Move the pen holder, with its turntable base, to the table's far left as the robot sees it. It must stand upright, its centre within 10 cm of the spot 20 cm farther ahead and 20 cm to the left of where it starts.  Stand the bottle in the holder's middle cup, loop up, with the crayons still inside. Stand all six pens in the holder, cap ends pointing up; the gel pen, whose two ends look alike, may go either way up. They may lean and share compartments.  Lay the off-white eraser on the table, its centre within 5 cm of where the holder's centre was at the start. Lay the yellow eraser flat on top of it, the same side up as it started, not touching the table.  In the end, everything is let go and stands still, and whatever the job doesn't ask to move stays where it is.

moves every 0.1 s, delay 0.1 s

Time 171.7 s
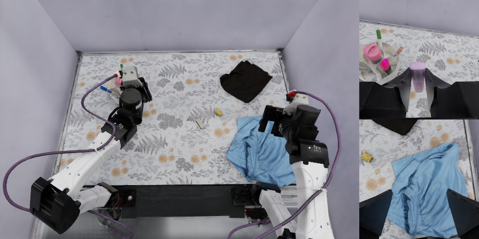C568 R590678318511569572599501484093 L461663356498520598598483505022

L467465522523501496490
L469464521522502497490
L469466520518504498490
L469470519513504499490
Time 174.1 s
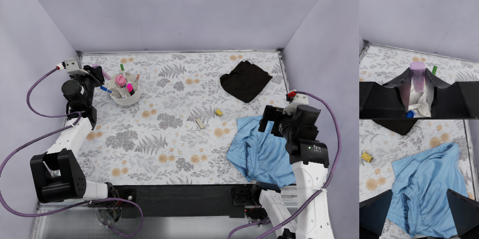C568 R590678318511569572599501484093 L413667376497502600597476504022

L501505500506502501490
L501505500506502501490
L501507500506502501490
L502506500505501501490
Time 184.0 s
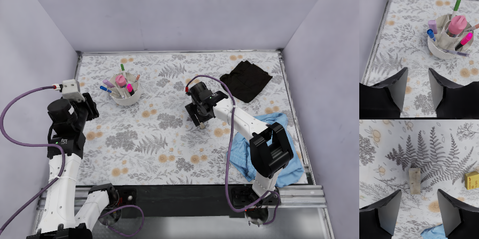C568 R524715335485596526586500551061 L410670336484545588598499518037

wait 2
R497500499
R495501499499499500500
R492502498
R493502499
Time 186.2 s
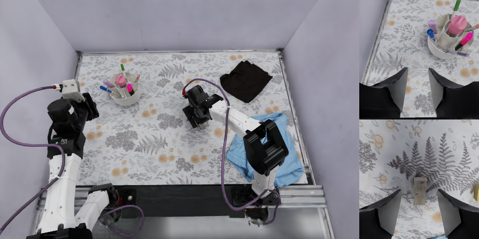C568 R521721335484595525585500553061 L410670336484545588598499518037

R502510496499501500460
R503509496499501500460
R503507496499501500460
R503507496498501500478
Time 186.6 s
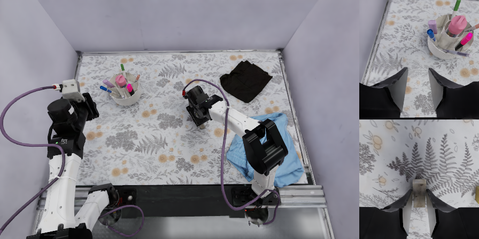C568 R521722335484595525585500553022 L410670336484545588598499518037

R503507496498501500480
R503507496498501500481
R500500500500500500481
hold
R500499500
hold
R497489500500498500490
R493479500500496500490
R479473501500493500490
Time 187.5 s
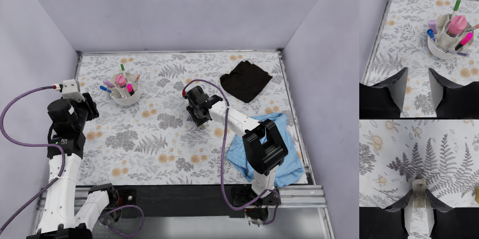C568 R521722335484595525585500553020 L410670336484545588598499518037

R466468502500490500490
R457469503501489500490
R456479500499489499490
R459486497498490498490
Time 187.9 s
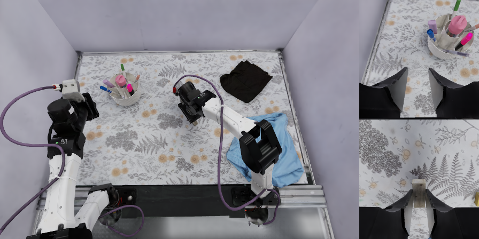C568 R510715337480595526580501560020 L410670336484545588598499518037

R459488498498491498490
R472489498498494498490
R473493498499494498490
R477498498499495498490
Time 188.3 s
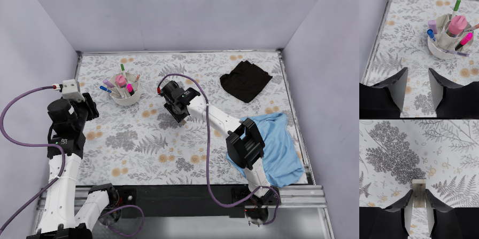C568 R497714337478595523574501567020 L410670336484545588598499518037

R475500500500495499490
R480500499500495499490
R488502499500497499490
R495502501
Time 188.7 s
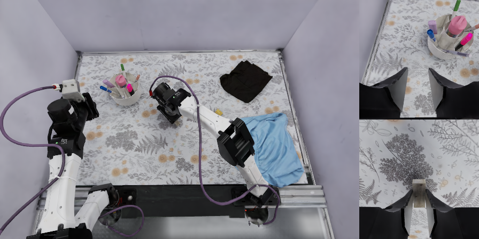C568 R490717336478596520571501571020 L410670336484545588598499518037

R497503503
R497503503
R497503503
R498505502
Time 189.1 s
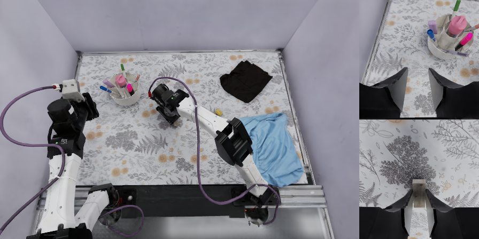C568 R489719336478596520570501571020 L410670336484545588598499518037

R499507501
R499508501
R499508501
R498505502
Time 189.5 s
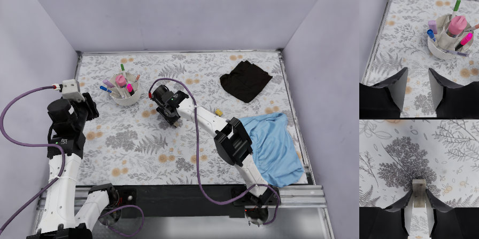C568 R489721336479596520570501571020 L410670336484545588598499518037

R498502502
R498500502
R498499501
R499499501
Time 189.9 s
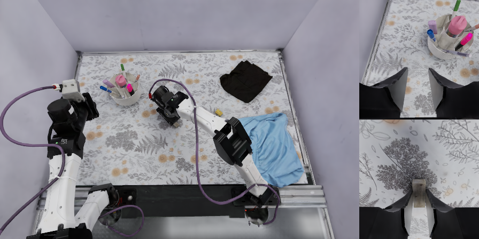C568 R489722336479596520570501571020 L410670336484545588598499518037

R498499501
R498499501
hold
hold
hold
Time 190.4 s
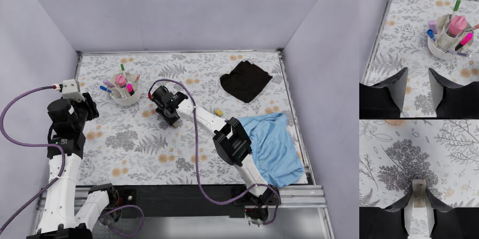C568 R488722336478595520570501571020 L410670336484545588598499518037

hold
R500499500500500500521
R500499500500500500521
R500499500500500500520
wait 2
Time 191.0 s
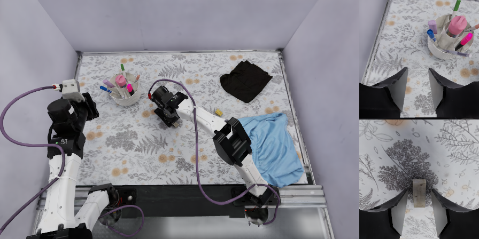C568 R488722336478595520570501571040 L410670336484545588598499518037

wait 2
R501485501
R501471501
R515459506500499500500
R530453510499499499500
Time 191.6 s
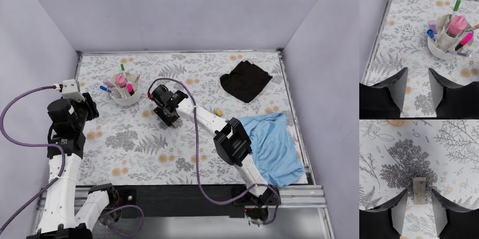C568 R488719337477595521570501572040 L410670336484545588598499518037

R547463510498499498521
R555463513499500499521
R554463514501499501515
R552470509
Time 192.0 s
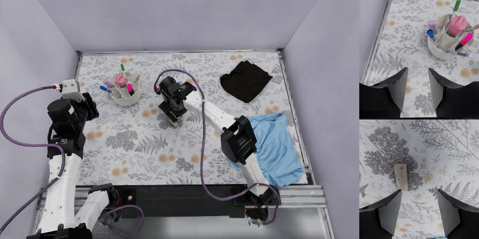C568 R499713341480596519570500572061 L410670336484545588598499518037

R550480507
R548487504500497501500
R548489506500497501500
R547488508502497503500
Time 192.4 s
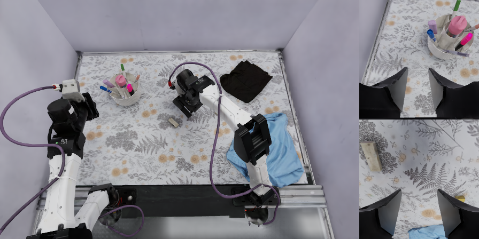C568 R514710343482597517569501572061 L410670336484545588598499518037

R546487510503497503500
R546490509504497504500
R543492509504497504500
R539494508504497504500
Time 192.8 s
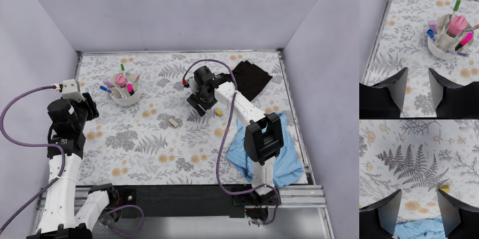C568 R529711346481597515569502572061 L410670336484545588598499518037

R527492506504497504500
R521494505504497504500
R517495503504497503500
R516495503504498503500
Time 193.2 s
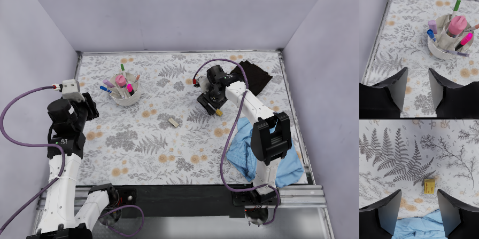C568 R538713348480597515568502574061 L410670336484545588598499518037

R515495503504499503500
R514493503504500503500
R510491502504500503500
R507492502504500503500
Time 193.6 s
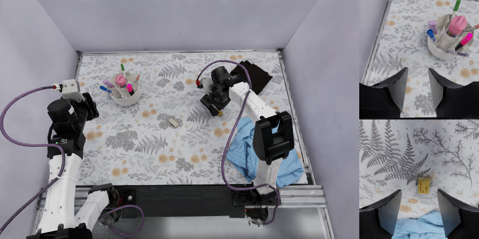C568 R542715348480597515567502574061 L410670336484545588598499518037

R506493502504500503500
R505495501503500503500
R505496501503500503500
R504494501503501503500
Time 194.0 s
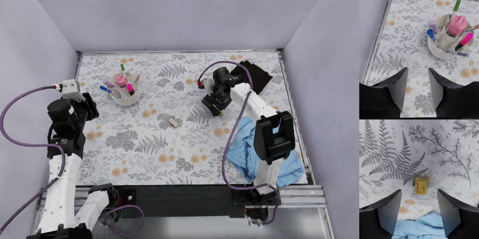C568 R544717348480597516566502575061 L410670336484545588598499518037

R504494500503501503500
R503492500503501503500
R503491500503501503500
R502489500503501503500
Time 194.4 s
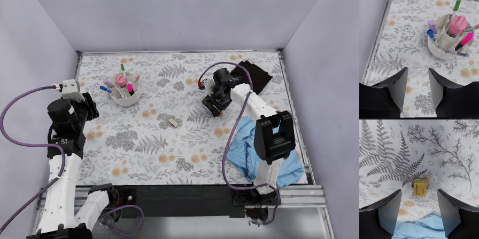C568 R544718348479597516566502575061 L410670336484545588598499518037

R502488500502501503500
R502489500502501502500
R501492500
R500497499
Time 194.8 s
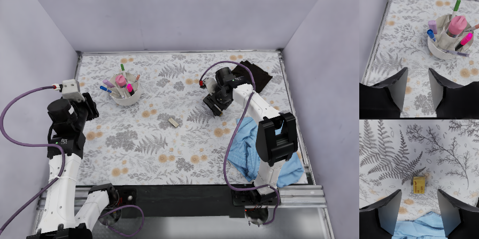C568 R545715349477596518567502574061 L410670336484545588598499518037

hold
R500503499
R501503499
R501503499
R501503499
R500503499
R500503499
R500503499
R501503499
R501502499
R501502499
R500502499
R500502499
R501502499
R501502499
R500502499
R500502500
R500505499
R501507498
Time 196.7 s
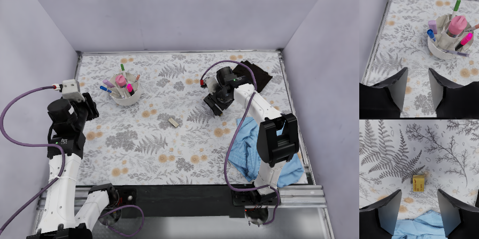C568 R545715349477596518567502574061 L410670336484545588598499518037

R501508498
R501509499
R500508502
R499508503
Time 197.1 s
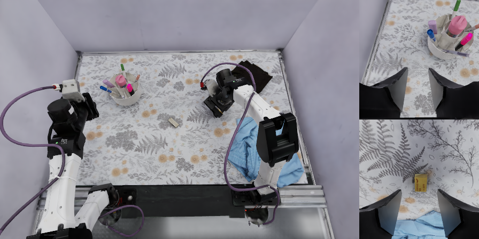C568 R546718347478596516567503574061 L410670336484545588598499518037

R499507504
R499507505503501501500
R498507506503501501500
R498508506
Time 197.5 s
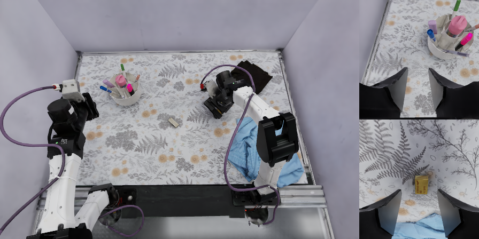C568 R546719346478596516567503574061 L410670336484545588598499518037

R498509505
R499509505
R499508505
R498507505
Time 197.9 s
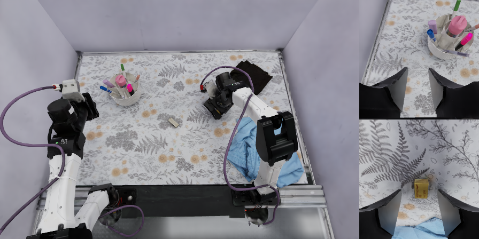C568 R546722346478596516567503574061 L410670336484545588598499518037

R500500500500500500500
hold
R500499500
hold
R500499500500500500460
R500499500500500500460
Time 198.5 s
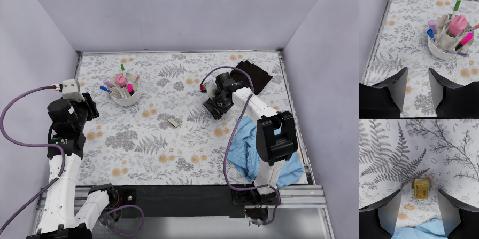C568 R546722346478596516567503574051 L410670336484545588598499518037

R500499500500500500460
R500499500500500500478
R500499501500500500480
R500499500500500500480
